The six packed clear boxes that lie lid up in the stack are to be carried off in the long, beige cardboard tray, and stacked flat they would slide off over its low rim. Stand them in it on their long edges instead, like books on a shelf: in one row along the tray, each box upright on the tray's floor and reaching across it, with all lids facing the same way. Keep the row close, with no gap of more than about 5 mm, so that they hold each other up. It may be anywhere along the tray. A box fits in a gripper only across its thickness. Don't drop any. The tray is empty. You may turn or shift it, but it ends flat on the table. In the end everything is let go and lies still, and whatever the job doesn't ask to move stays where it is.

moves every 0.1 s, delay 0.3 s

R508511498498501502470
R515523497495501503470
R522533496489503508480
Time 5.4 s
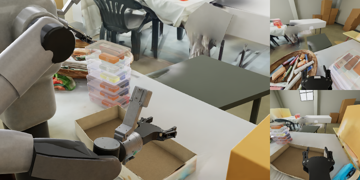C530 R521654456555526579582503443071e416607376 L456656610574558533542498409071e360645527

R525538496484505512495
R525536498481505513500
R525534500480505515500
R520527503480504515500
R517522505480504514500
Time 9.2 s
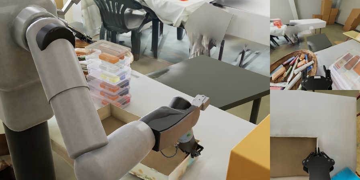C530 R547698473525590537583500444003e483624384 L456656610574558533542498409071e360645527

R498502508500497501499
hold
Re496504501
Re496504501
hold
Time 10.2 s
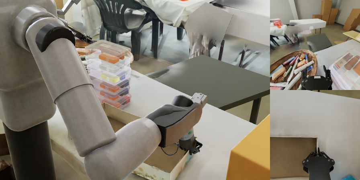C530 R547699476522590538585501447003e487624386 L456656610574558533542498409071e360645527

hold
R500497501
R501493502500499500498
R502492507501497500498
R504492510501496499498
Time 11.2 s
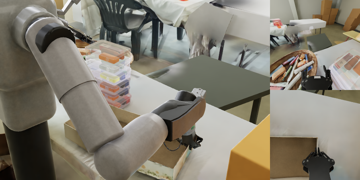C530 R547697482517590540590502456002e493622389 L456656610574558533542498409071e360645527

R509496533501489499498
R507496533501488499499
R505497536500486499499
R504497532500489499499
R504496534501489499499
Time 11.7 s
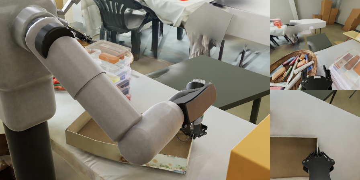C530 R551697495510590542597501475002e504620400 L456656610574558533542498409071e360645527

R501497536501486500499
R501496532501488500498
R501496532500489499499
R498498534500487499499
R497497531501489500499
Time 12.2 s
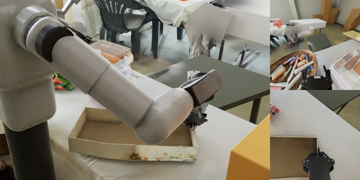C530 R552697511500590544600502498002e511619415 L456656610574558533542498409071e360645527

R497498530500489500499
R495499530500487499499
R494498530501488499498
R496499523500491500499
R496501518500493500498
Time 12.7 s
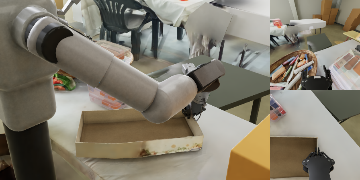C530 R551697526490590543598502519002e515617432 L456656610574558533542498409071e360645527

R496500516500494499499
R497501512500495499499
R497500510500495500499
R498500507500497500498
R499500507500498500498
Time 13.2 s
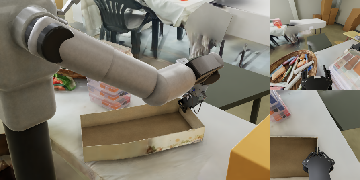C530 R549697536484590541594501533002e514615445 L456656610574558533542498409071e360645527

R499502506500497499499
R499503505
R498502505500498500498
R499501504
R500500503
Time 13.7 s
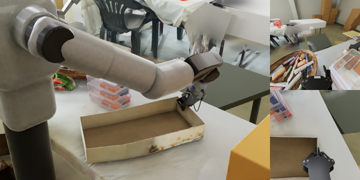C530 R548698539482590540592501538002e513614451 L456656610574558533542498409071e360645527

hold
hold
hold
hold
hold
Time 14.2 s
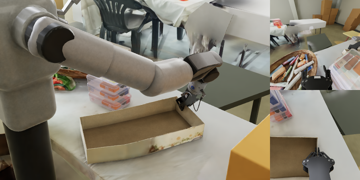C530 R547699540481590540592501540002e513613453 L456656610574558533542498409071e360645527

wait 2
R500500500500499500518 L500499498500500500460
R500500500500499500519 L500499496500500500460
R501494499500500500524 L499499494500501500466
R502488498500500500513 L498499493501501500485
R504476496500500500512 L498497491503506501494
R504467495500500500507 L499497490506511502500
R499466496504498497500 L497497490509516502500
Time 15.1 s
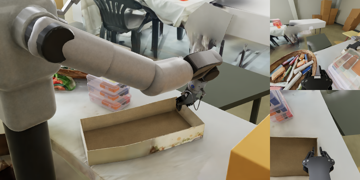C530 R547697541481590540591501541026e513613452 L455655608575558533541498409027e359645527

R493469496506497495500 L497499489510519503500
R484474494512494491531 L495501490510520504500
R479475495517491487531 L496500489510520504500
R473479492519488486519 L495500490510520504500
R470480493520488485500 L496499489510520503500
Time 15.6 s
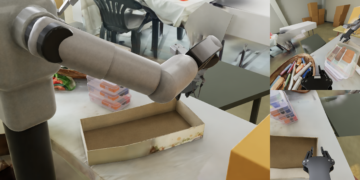C530 R545682540485588545590493543040e517611440 L455653603581555520516513402023e350640531

R467482492520488485500 L496499490510519503500
R464482492520488485500 L496499490510520503500
R464484492519488486500 L497499490510520503500e485476524
R463484492519488486500 L498498491511520503500e485472527
R463485493519488485500 L496501490511519504500
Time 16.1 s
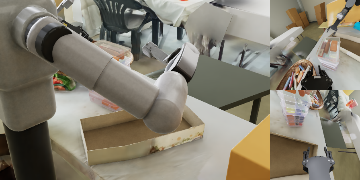C530 R531669540497569572571451550065e514613414 L454652596582557500479531407023e342632540

R461488493519488485500 L496501490509518503500
R461489494519488486500 L498498493507513502500e492476519
R462490494519488486500 L499498495504508502500e490475517
R464490494519488486500 L497502494502504502500
R466491495519489486500 L498501495
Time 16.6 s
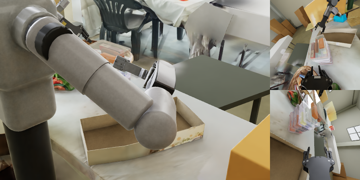C530 R513658539496539592540416537065e509613400 L453650591578560483449546427023e338622550

R471494496518490487500 L500500496e493488503
R472495498517489488500 Le494485506
R478497499511492491500e492514504 L498502498
R482498500507496495500e492512502 L499501498
R490498500504498499500
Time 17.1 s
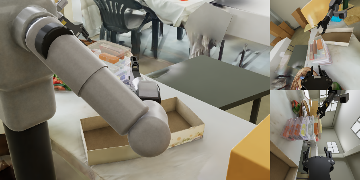C530 R496651538483508598507401509065e506616398 L452650589577562482446547431023e335615554

R497501500 Le499495502
Le499495502
hold
hold
hold
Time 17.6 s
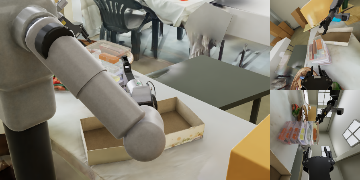C530 R490650539477500597500400500065e504619399 L452650589576562481445547431023e334612555

R501501501 L505502497
R501501502 L510503494
R501501504 L518502489500499500500
R501502505 L523502486
R501502506 L526500482
R501503506 L527499482
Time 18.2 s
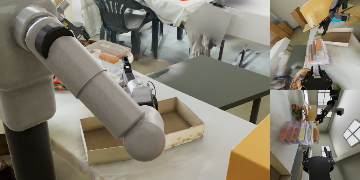C530 R490650539477500597500400500065e504620400 L455651587576562481445546431023e335613556

R501502505 L525497483
R501503505500499500500 L523497485
R500503510 L509497495
R498502515 L496497503
R495500517 L475498516
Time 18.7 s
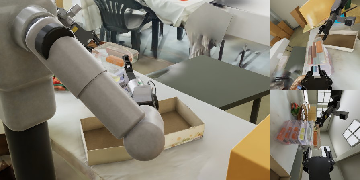C530 R491651542476500597500400500065e504622403 L466652578576563482445546430023e339615558

R495500518 L459501525
R498500511500499499460 L464515524
R500500504499500499460 L476528516
R501501500499500499460 L488529507
R500502499499500500460 L496526504
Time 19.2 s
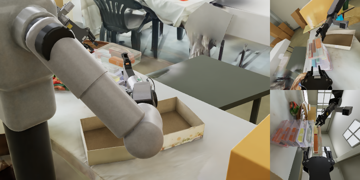C530 R489651549475500597500400500059e504625408 L458651582577561481445547431023e336613557

R501502499500500500460 L499514501
R501502499500500500460 L500504502
L500499503
L500499503
L500499502
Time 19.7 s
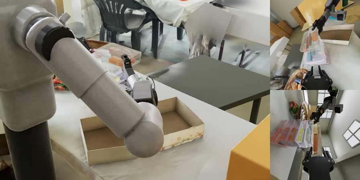C530 R489651549475500597500400500042e504625409 L454662585576562481445546430023e334614554

L500499502
L500500502
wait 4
R508495497497501503490
R516489494495502506490
R527483490490504510490
R532478488486506516490
R535478484485507518490
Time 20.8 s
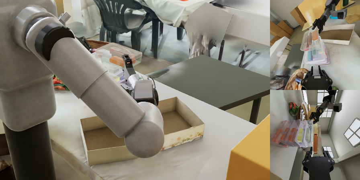C530 R491650548476502597504400503042e505623407 L454662585576562482445547430023e335614554

R535479482484507519490
R537484480484508519490
R538488479485508518490e503480484
R537497477485507519490e501485487
R538504476485508520490
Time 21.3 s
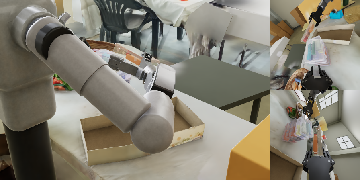C530 R507645539483523596540413528041e508612398 L454662585576562482445547430023e335614554

R538513475483508519490
R537514476483508519490
R535516478484508519490
R534518478484508519490
R529518482485508519490
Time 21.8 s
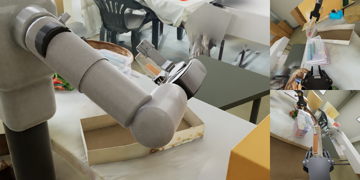C530 R524651524482545587574448543041e509605393 L454662585576562482445547430023e335614554

R525518485486508519490
R520514489491505513490e502511513
R517511493495503507490e501510511
R508503499499502504490
R502497503
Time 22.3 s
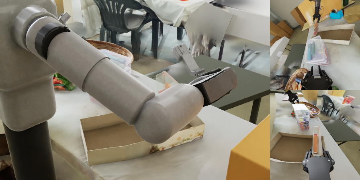C530 R538663511473561575591491540041e511605397 L454662585576562482445547430023e335614554

R499494505
R499495505
R499495505
R499495505
R500495504
R500496503
R500498502
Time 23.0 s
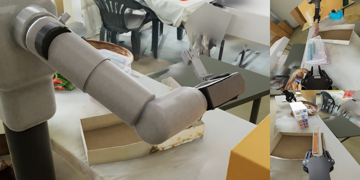C530 R541666509471562573592497538041e511607399 L454662585576562482445547430023e335614554

hold
hold
hold
hold
R500508502499500499490
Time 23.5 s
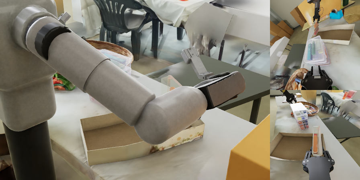C530 R541665510471561574592497538041e511608399 L454662585576562482445547430023e335614554

R500516504
R501534505
R505547504
R502545501
R500535500
R500522500
R499515499
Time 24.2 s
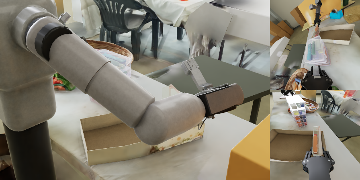C530 R543678512472562574592495539041e511613405 L454662585576562482445547430023e335614554

R499507499499500500514
R499505498499500500510
R499505498498500500508
R499504498
R499503498
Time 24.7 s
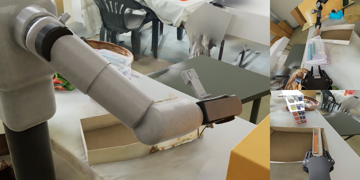C530 R543686512472562574592496538046e511616408 L454662585576562482445547430023e335614554

R498503498
R499503498
R499502498
R500502498
hold
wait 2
